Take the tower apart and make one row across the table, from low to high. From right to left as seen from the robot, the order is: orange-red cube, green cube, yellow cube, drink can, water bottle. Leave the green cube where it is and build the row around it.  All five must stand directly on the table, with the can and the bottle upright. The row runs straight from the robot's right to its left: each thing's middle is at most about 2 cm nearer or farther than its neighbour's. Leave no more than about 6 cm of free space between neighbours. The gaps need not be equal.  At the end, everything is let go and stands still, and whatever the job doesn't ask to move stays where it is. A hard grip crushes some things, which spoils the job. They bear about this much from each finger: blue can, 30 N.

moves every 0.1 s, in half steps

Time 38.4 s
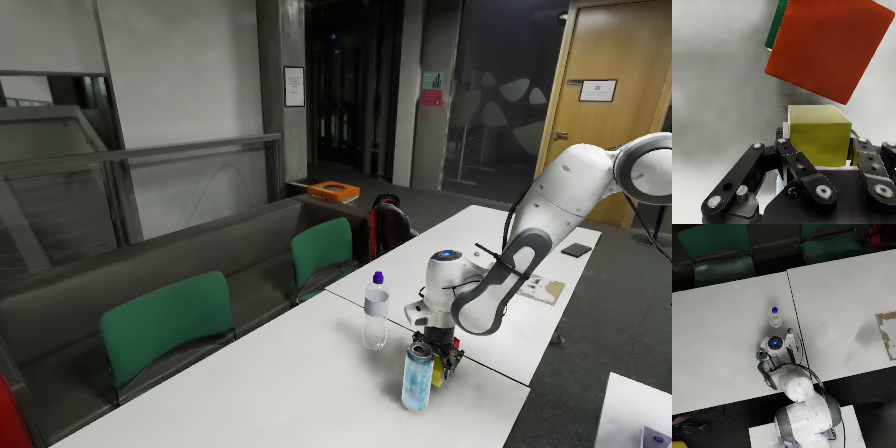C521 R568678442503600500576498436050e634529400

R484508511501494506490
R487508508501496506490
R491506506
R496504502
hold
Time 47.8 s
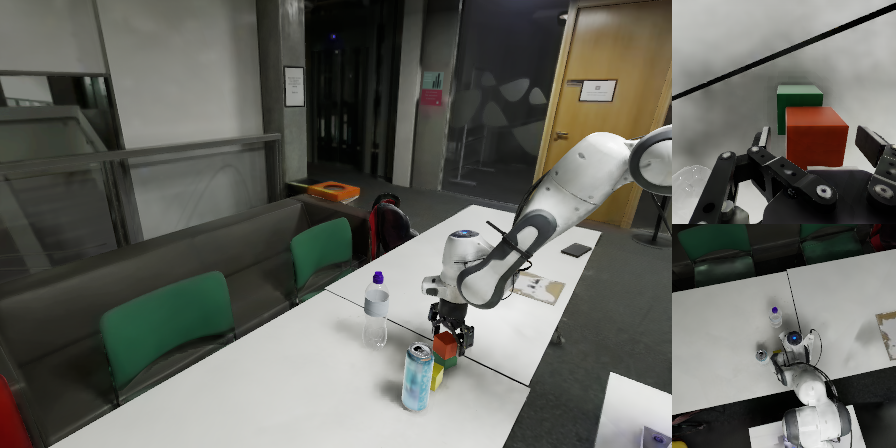C521 R580671458499600500547500412088e641525401

R495498504
R496496502
R497498500
hold
hold
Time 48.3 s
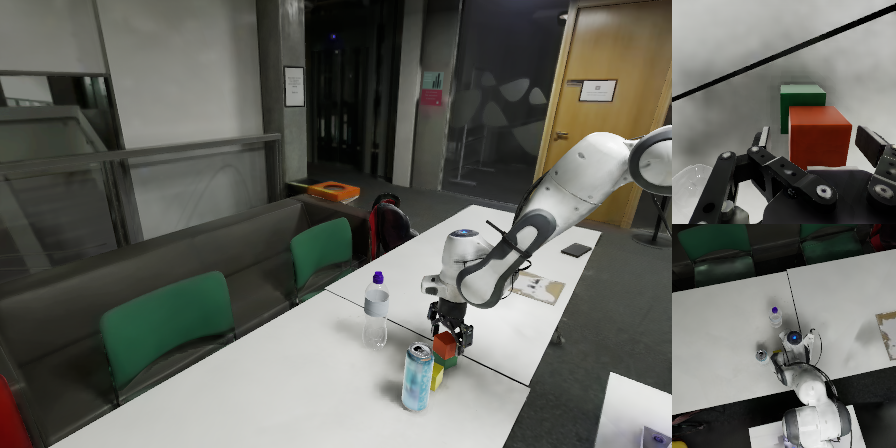C521 R579671458499600500547501412088e641525401

hold
R500500497500502497460
R500500497500502497460
R500500497500500497460
R501500498498500499460
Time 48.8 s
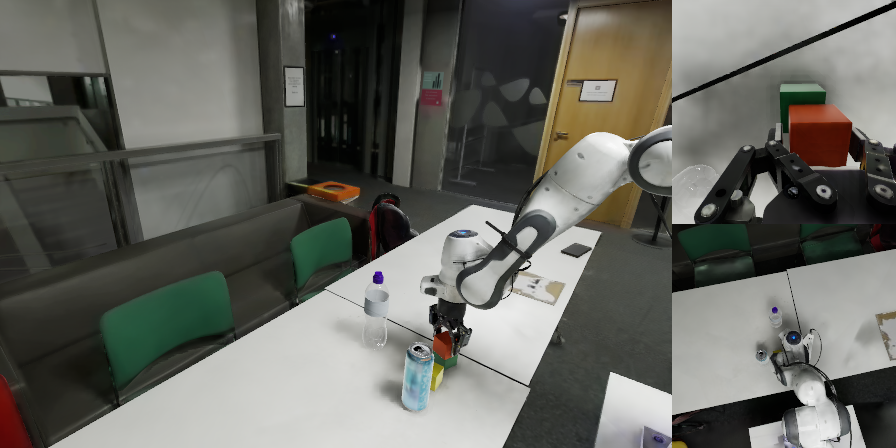C521 R579671458500600501546501411059e641525401

R503498500498500499460
R503498500498500499460
R504478501498500499460
R505458504498500499460
R524438531500488500460
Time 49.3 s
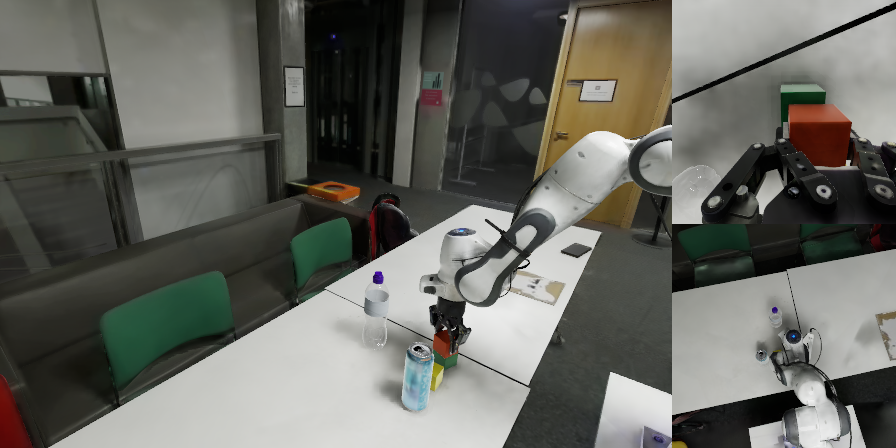C521 R579670459501600500546500411050e641525401

R546420555500476500490
R563432573500468503490
R571450579499466502490
R565470569498468503490
R550512553498466503490
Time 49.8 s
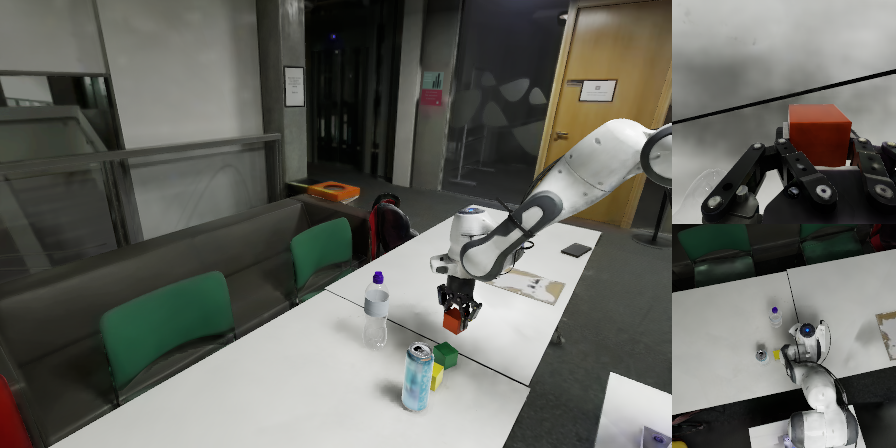C521 R590661473502600501560500420050e647523401

R535542537498466503490
R522562527498468503490
R509554522499476504490
R500552520501480506490
R495546516502482507490
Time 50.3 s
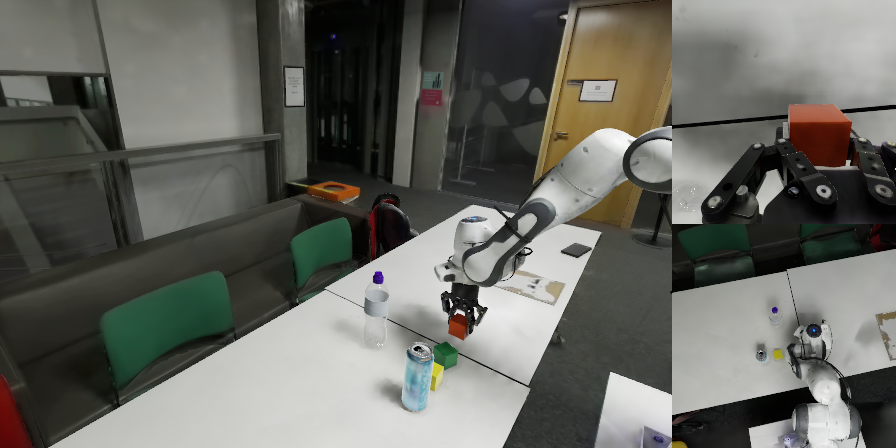C521 R595669476502600499571497429050e647527407

R492542514504484505490
R493536512504486505490
R493532512504486505490
R493526512502488507490
R494522511502488507490
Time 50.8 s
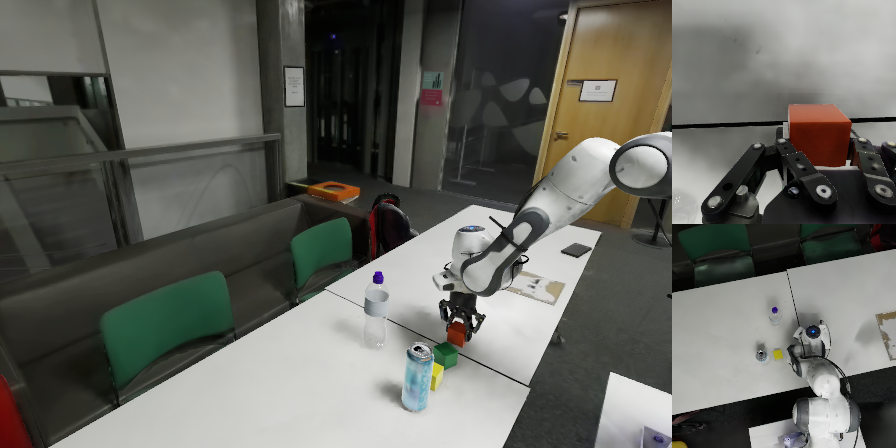C521 R595676476503600499574497433050e645530411

R496520512502490507490
R496520512504490505490
R496518512504490505490
R494512511504492505490
R494506511502492507490
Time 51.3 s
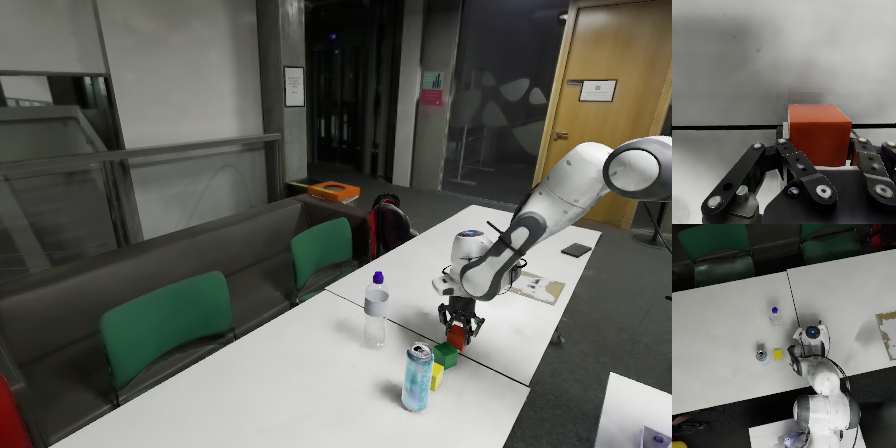C521 R595679476503600498576497435050e644532413

R494502511502494507490
R496500509504494508490
R496500509502494507490
R498502506504496505490
R498502499
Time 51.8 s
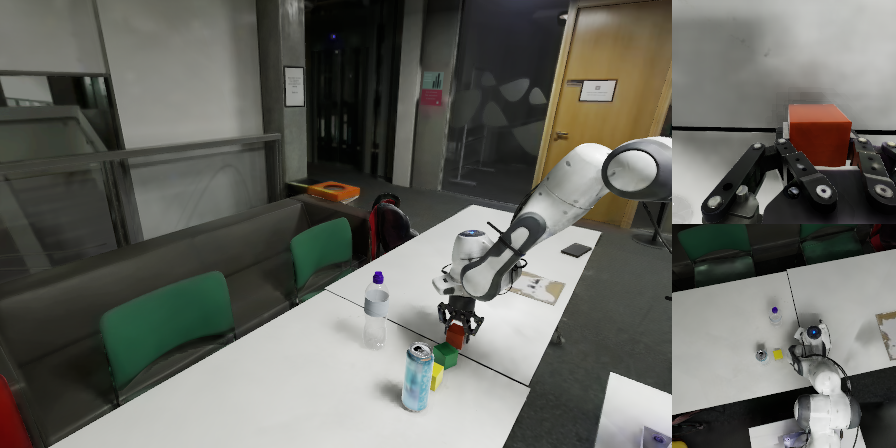C521 R594679478501600500578499437050e644532413

R496500495
R499500492
R500498493
R504498495
R504498495
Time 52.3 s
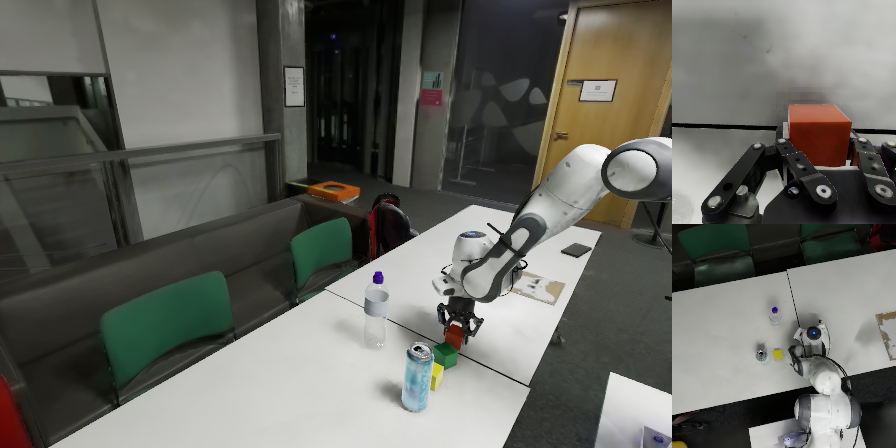C521 R594680478500600500578500437050e644532414

R504496498
R504496498
R503494500
R501494498
R501500498
R501508498
R501514498
R500514500
R499518502
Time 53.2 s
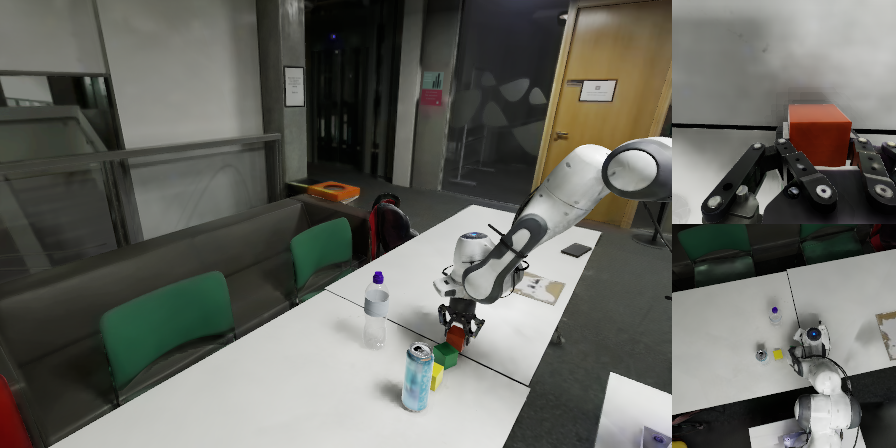C521 R594680477500600500578500437050e645532414

R499524504
R499524504
R499522504
R498518506
R498514506
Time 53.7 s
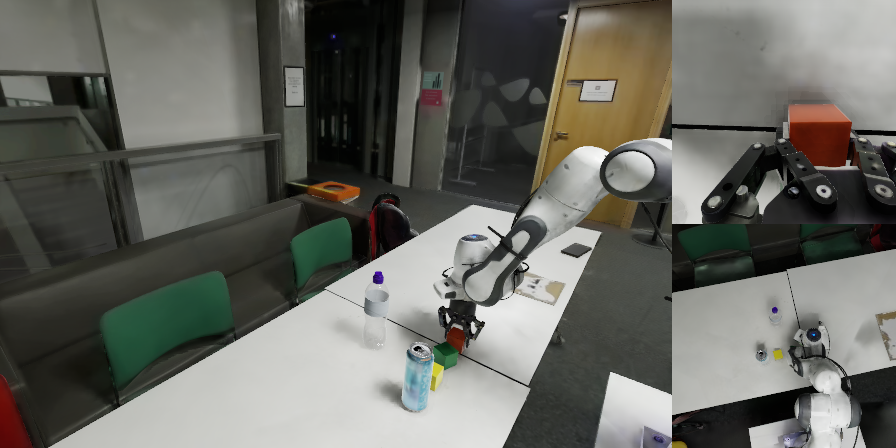C521 R594682477500600500578501437050e644533414

R500514507
R500512507
R498510509
R497506508
R496502509
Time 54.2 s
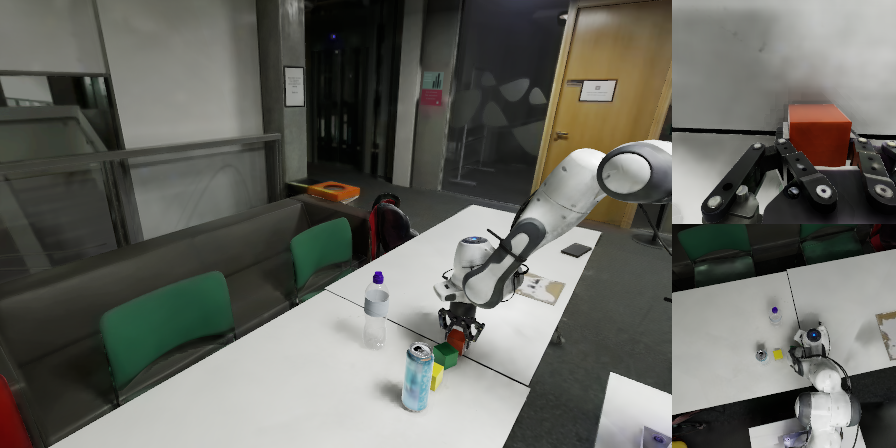C521 R595683477500600500578500438050e644534415

R495500506
R496498502
hold
hold
hold
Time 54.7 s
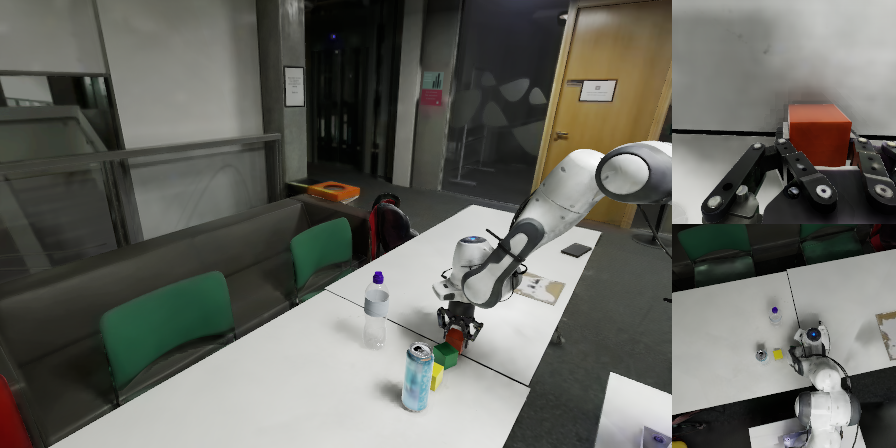C521 R594683478500600501578501437050e644534415

hold
hold
hold
hold
R501498498498500499538
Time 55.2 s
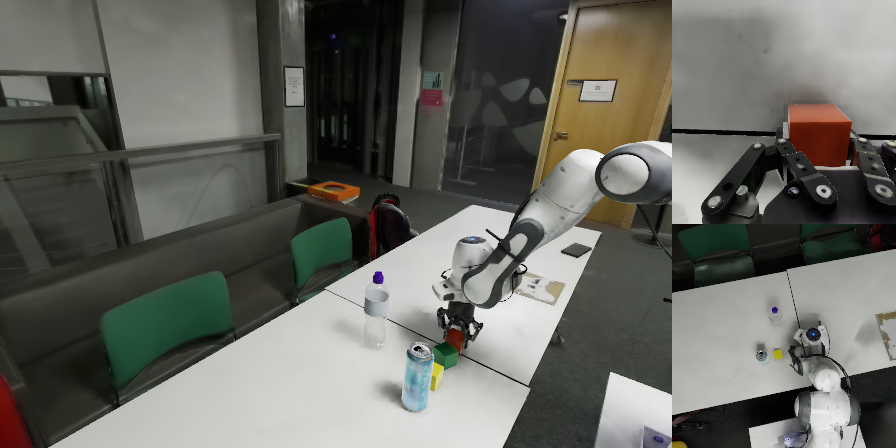C521 R594683478500600501578501437050e643534415

R501498498498500499538
R501498498498500499538
R501498498498500499530
R501464498498500499520
R501430498498500499510
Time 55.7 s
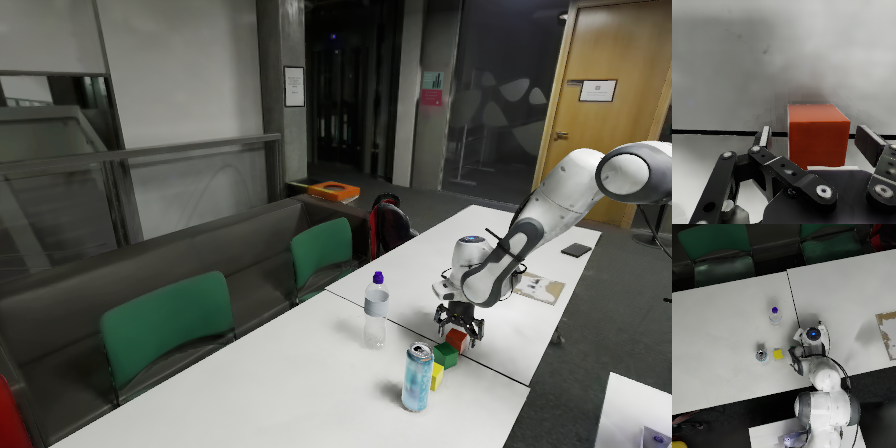C521 R594682478501600500578500437087e644533414

R501388498
R499356494
R500340490
R504336485
R505340484498502506500
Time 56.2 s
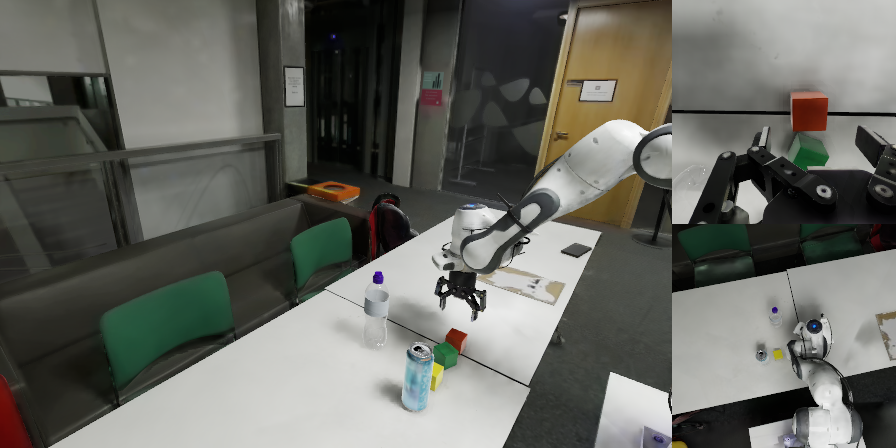C521 R593657480502600501577499436088e649523403

R505344484498502506500
R484356485496504505500
R461364488496506505500
R436396492496506505500
R421424495496508505500
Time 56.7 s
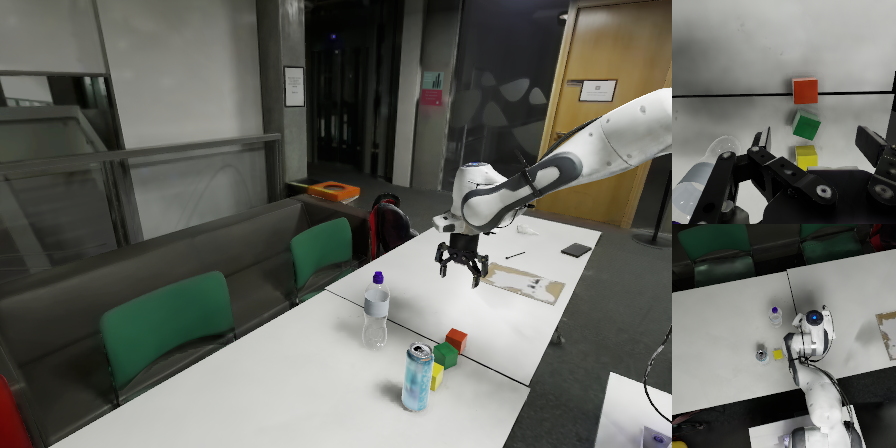C521 R588631479502600502574500433088e654517392

R411450498496510505500
R404464500495510504500
R401472505495510504500
R397476510495510504500
R398476513496508502500
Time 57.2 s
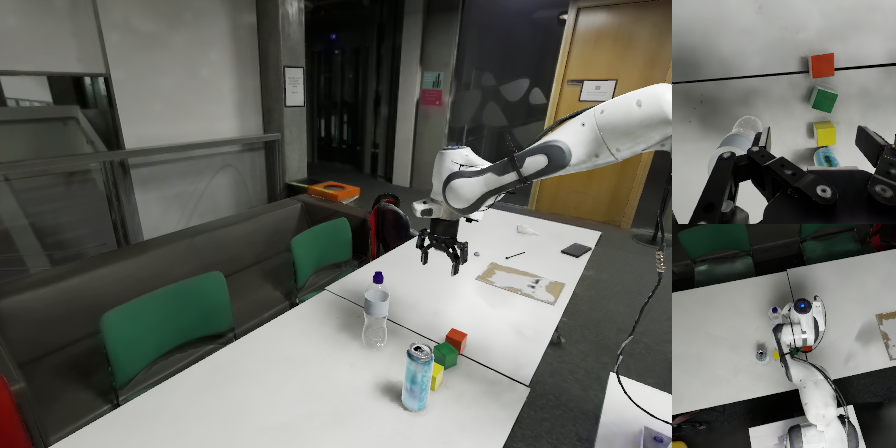C521 R572622478501600502570501428088e650519394

R398476516496508502500
R398474518497508500500
R398474518497508500500
R396474519497508500500
R396474519496508502500
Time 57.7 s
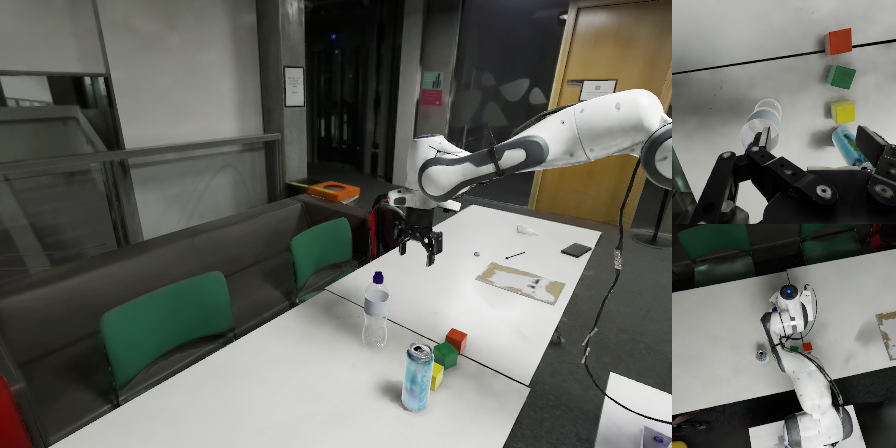C521 R556615479501600501565500424088e642524400

R393476519496508502500
R394482520498508503500
R400486520498508503500
R418494518496506502500
R438516516
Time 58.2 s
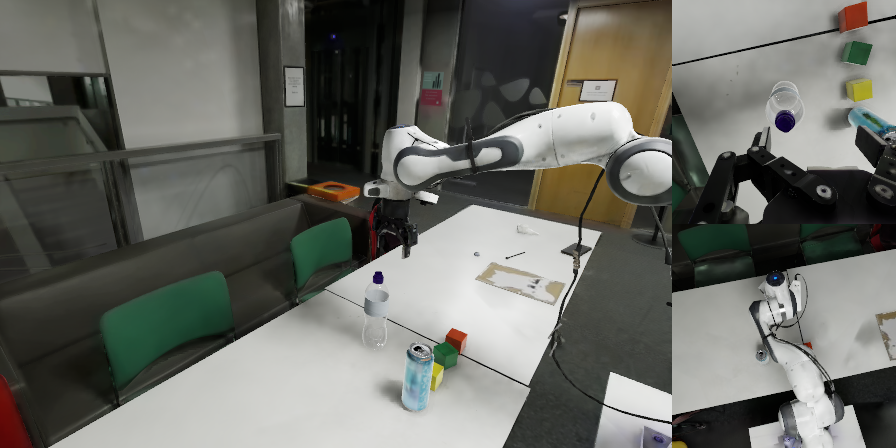C521 R540610480501600501561500421088e634532405

R455532516499504502500
R465540513
R472538511
R473532509498502503500
R474526511
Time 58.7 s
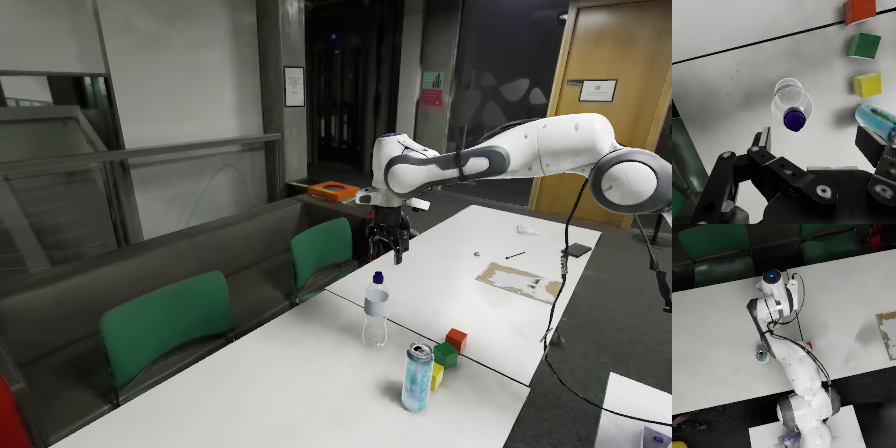C521 R536616481502600500560499420088e630537408

R474524511
R476524509
R476524509
R476520509
R480516510
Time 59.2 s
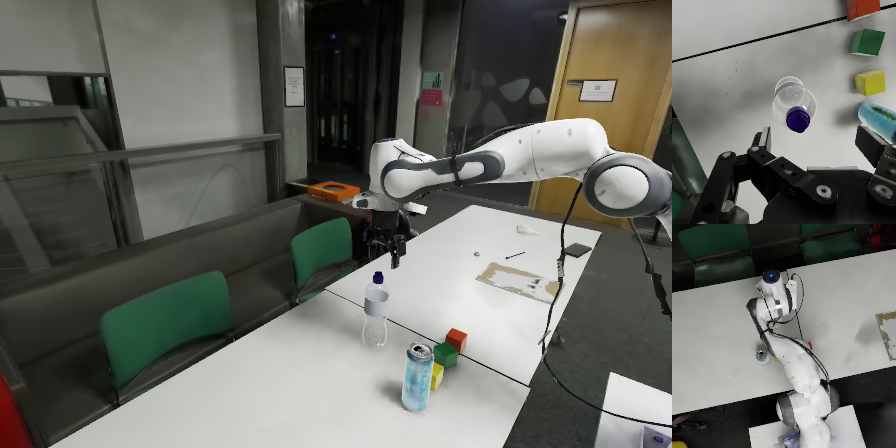C521 R535619481502600499559498419088e628539409

R482510511
R483508510
R483506510
R483508510
R484508508
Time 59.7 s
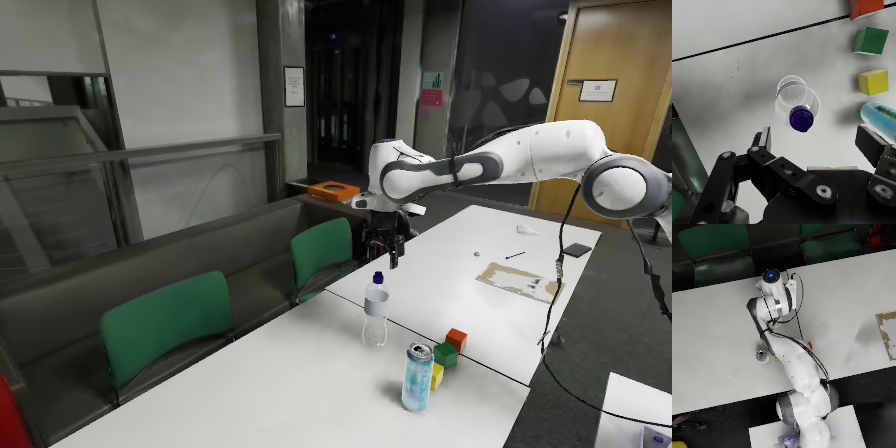C521 R534619482502600500559499419088e628540410

R488508506
R493504502
hold
hold
hold
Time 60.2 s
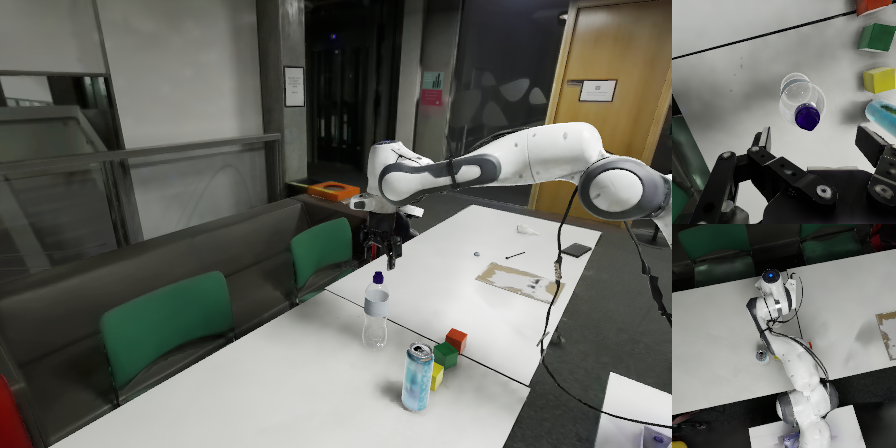C521 R532620482500600500559500419088e627540410

hold
hold
hold
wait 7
R501520498
R501534498
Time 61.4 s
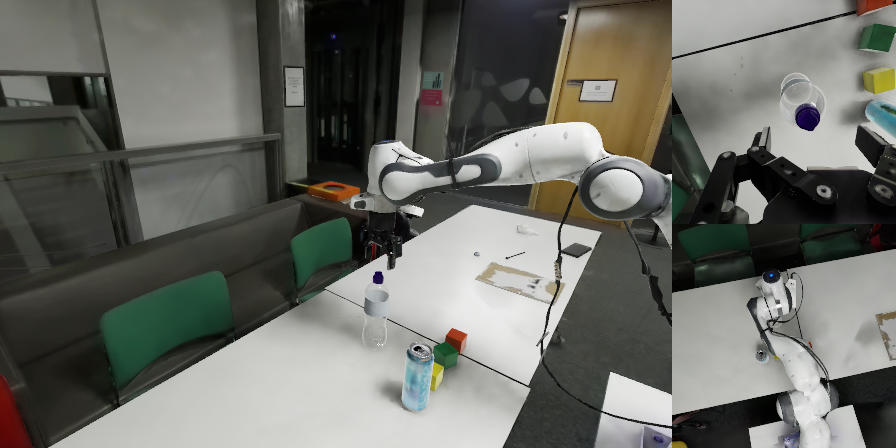C521 R532621483500600500559500420088e628541410

R501546498
R501540498
R502536501
R502530501
R502528501
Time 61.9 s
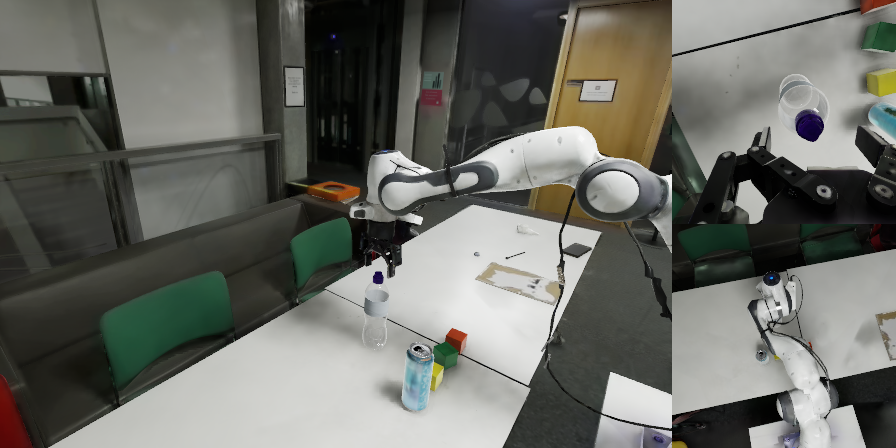C521 R533627482500600499560499420088e627542411

R500528500
R500526500
R500526500
R500526503
R500520503
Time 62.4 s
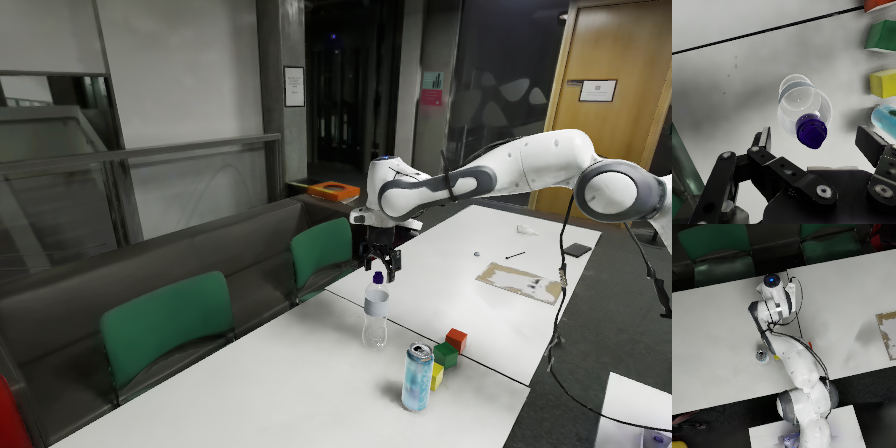C521 R533630482500600499560499420088e627542412

R500516503
R502510501
R502508501
R502506501
R502506501
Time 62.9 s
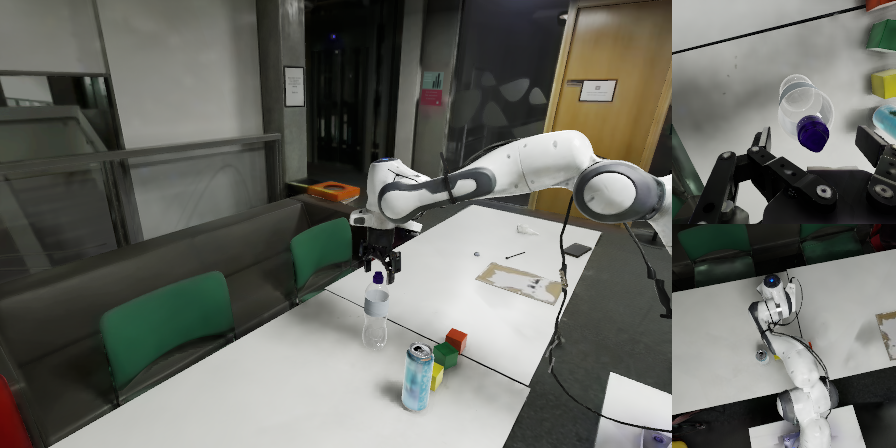C521 R532631482500600499560499420088e627542412

R502506501
hold
hold
hold
hold
hold
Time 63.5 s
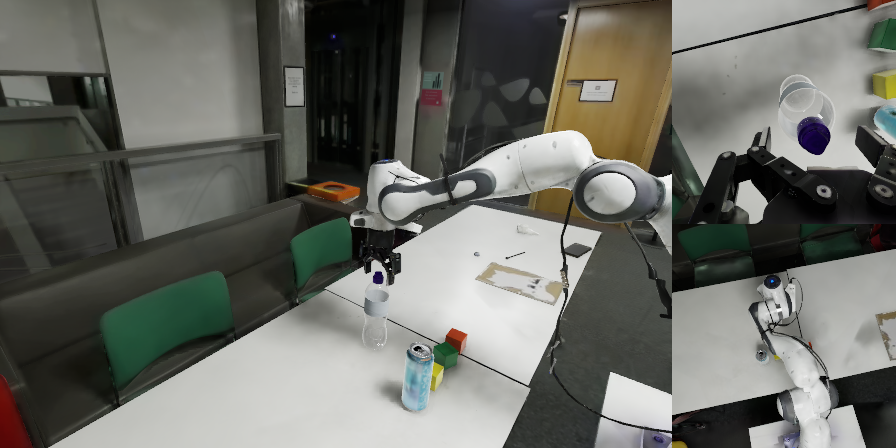C521 R533632482500600499560500420088e627542412

R502498501501504498460
R502498501501504498460
R500496500501502498460
R500496497500502500460
R500496497500500500460
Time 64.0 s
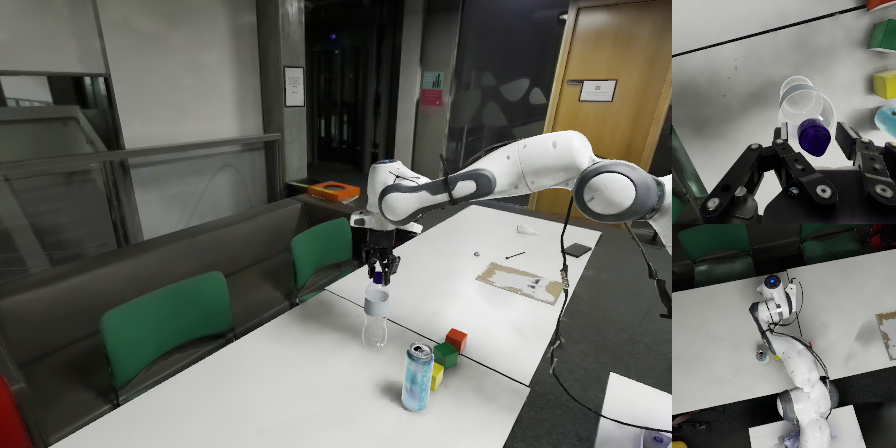C521 R533632483500600500559500419049e627542412

R500496497500500500460
R500496497500500500460
R500496497500500500467
R500478487500500500468
R498460479500500500468
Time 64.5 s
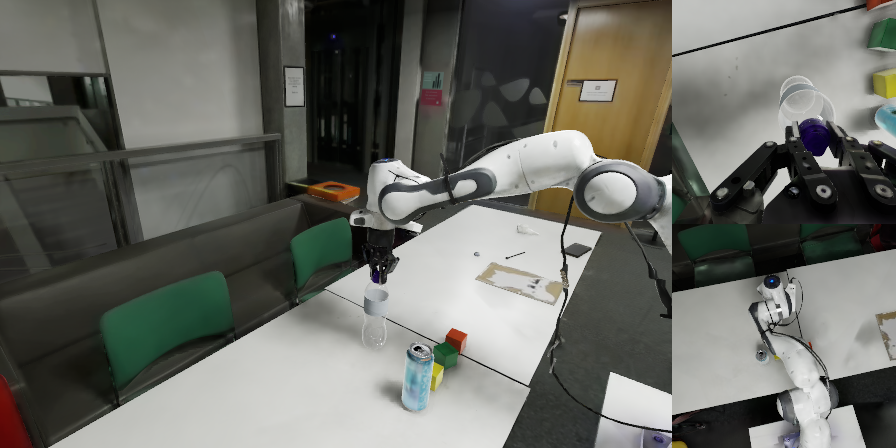C521 R532631482500600500559500419032e627542411

R497456450500500500468
R499460422
R502470401
R502482391
R502490388
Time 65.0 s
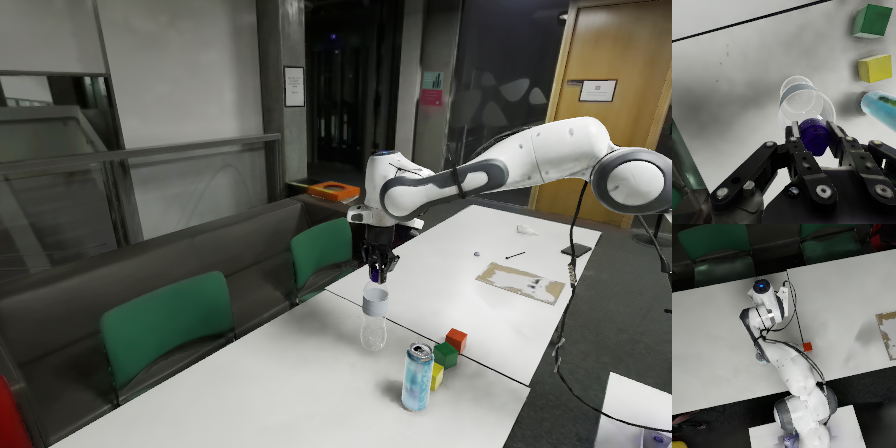C521 R530625470501600502559501419032e629535405

R500494390
R499498392
R499500392
R499500392
R499500392
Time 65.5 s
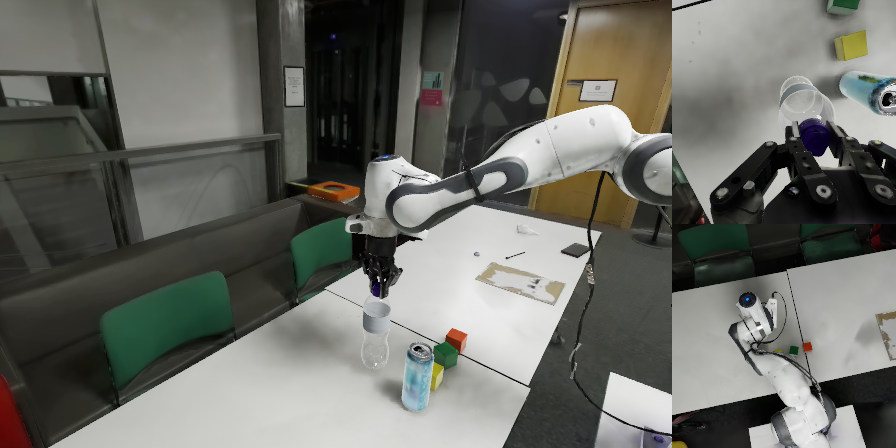C521 R529624451501600501559500419032e632528397

R498498393
R498498393
R500498394
R500498394
R500498394
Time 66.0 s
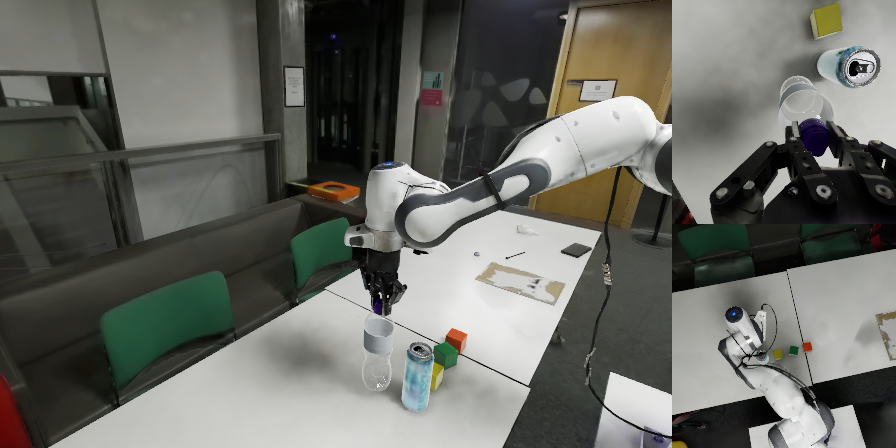C521 R528625432501600501559500419032e634524389

R510498394
R517498398
R523498407
R522496428
R523500443
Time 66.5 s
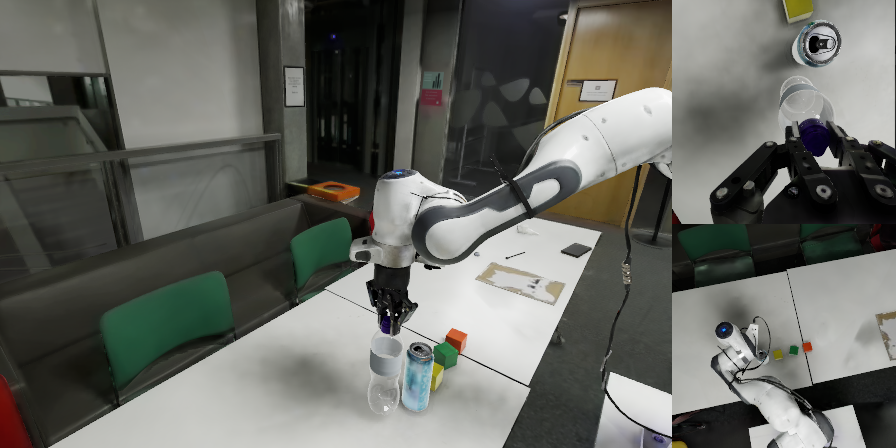C521 R531625416501600501559500419032e638520383

R522506454
R520510460
R516510462
R511506466
R507504468
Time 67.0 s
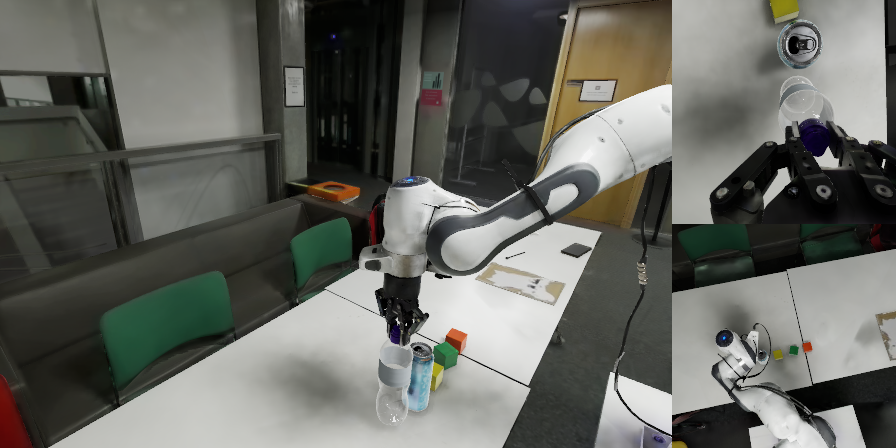C521 R535627411501600501559500419032e641518380

R506502469
R505502471
R505502471
R502500474
R498498479
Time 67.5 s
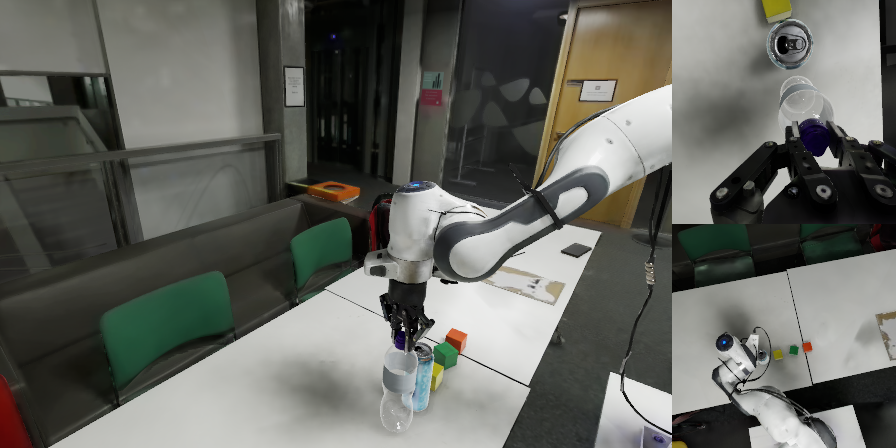C521 R537629408501600501559500419032e643517378

R496496482
R494494485
R491494486
R493496490
R495498494
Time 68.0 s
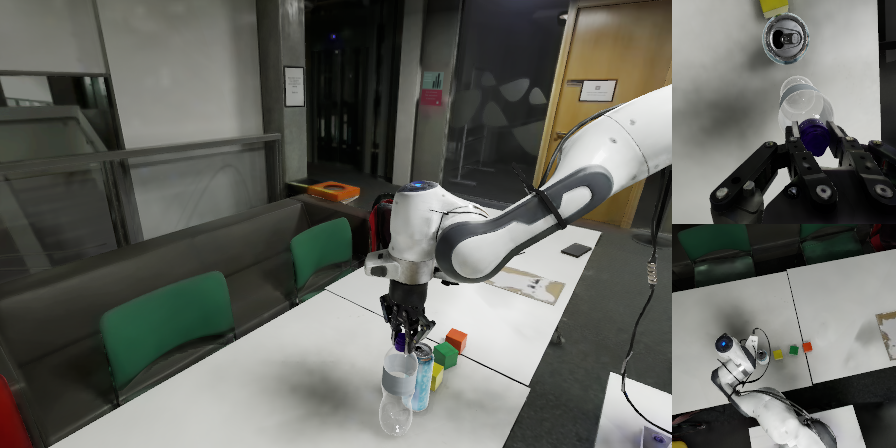C521 R536628406500600500559500419032e643516377

hold
hold
hold
hold
hold
hold
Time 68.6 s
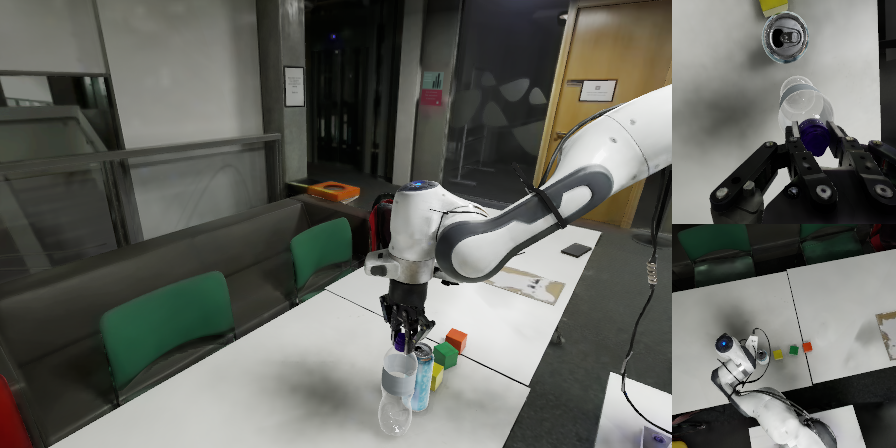C521 R536628406500600500559500419032e643516377

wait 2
R500506500
R500512500
R500518500
R499516502
R499518502
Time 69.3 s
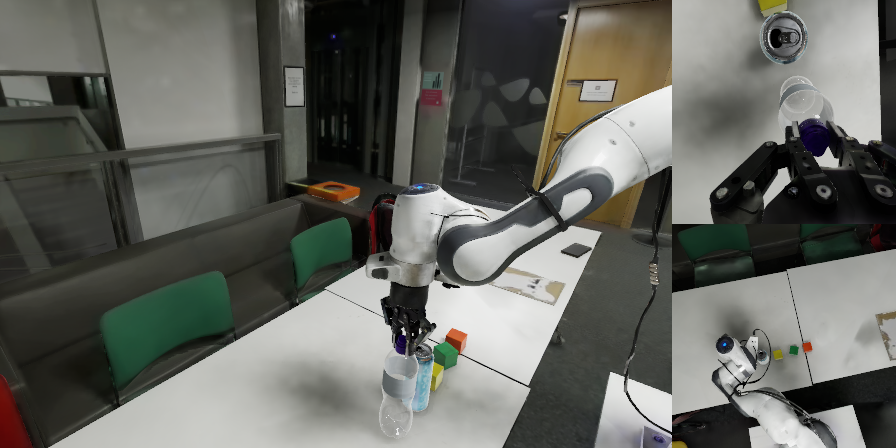C521 R537629406500600500559500419032e643516377

R496520502
R495520504
R495516504
R495512504
R495508504
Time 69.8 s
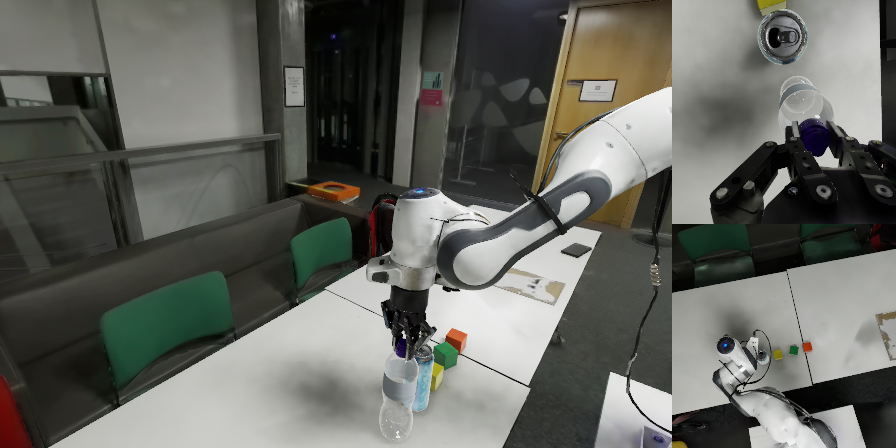C521 R537631406500600500559500419032e643517378

R495506504
R494506505
R495506504
R495504504
R495502504
R496498505
R495498504
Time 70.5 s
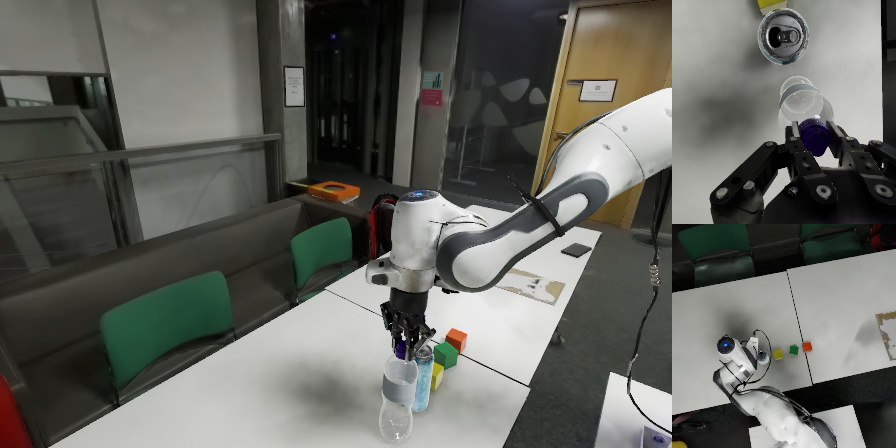C521 R537632406500600500559500419032e642517378

R495496504
R496498502
hold
hold
hold
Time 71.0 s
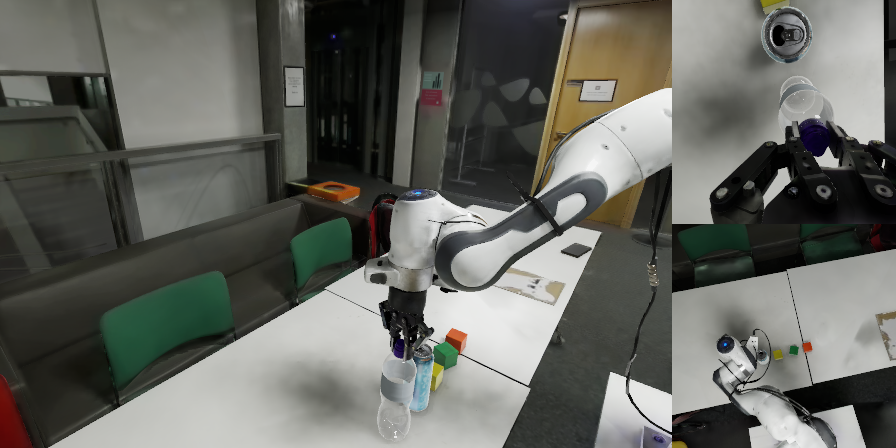C521 R536632406499600500559500419032e642517379

hold
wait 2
R503498500501500498540
R503498500501500498540
R501498498501502498540
R501498498498502499540
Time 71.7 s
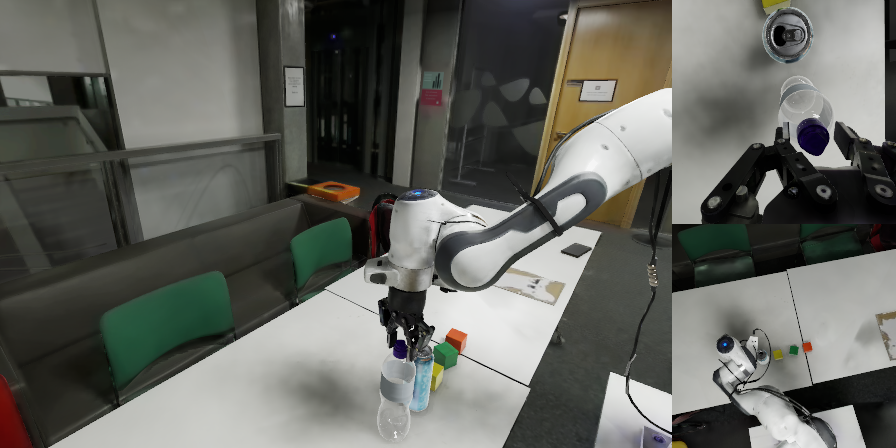C521 R536632406499600500559501420051e642517379

R508468496498502499537
R511440496498500499527
R541416486500500500518
R572404474499500502508
R598418466
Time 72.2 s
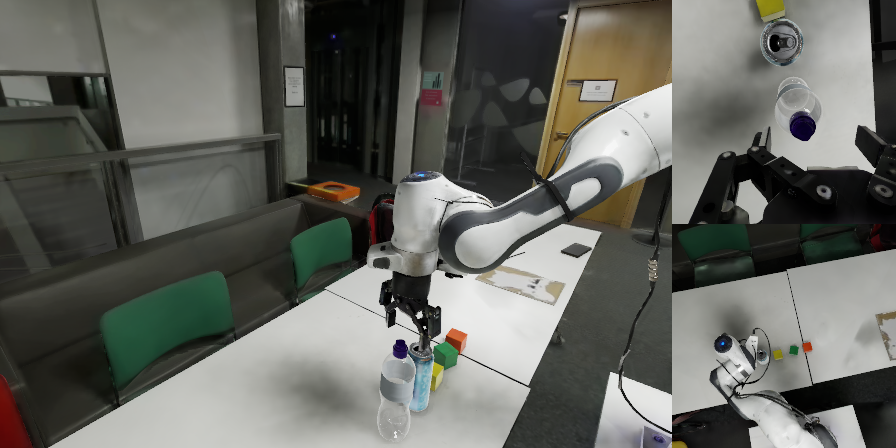C521 R539622405501600500558500419088e647515374

R614442466
R616466470
R594486478
R583492483
R572496484
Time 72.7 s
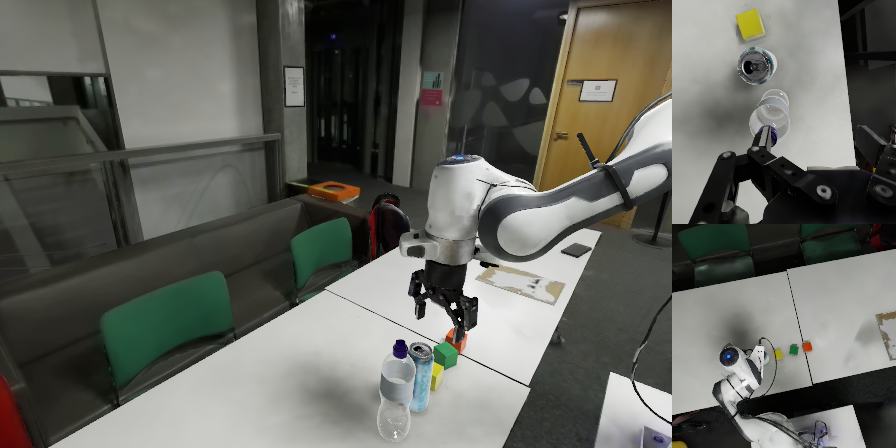C521 R552615401501600501558500419088e659511364

R566496485
R558496486
R552494487
R547496488
R542496487
